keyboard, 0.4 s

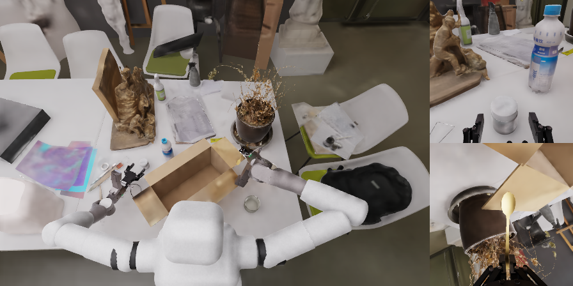R 166 1003 578, -6 67 74, -90 -35 25, 5. L -419 1233 578, 42 17 89, 90 0 -43, 66. Camera 1305, 1 86 52, 100 -1 0

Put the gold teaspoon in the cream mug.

R> d84 f39 w1 i8 q14 l9 x5 L> x1
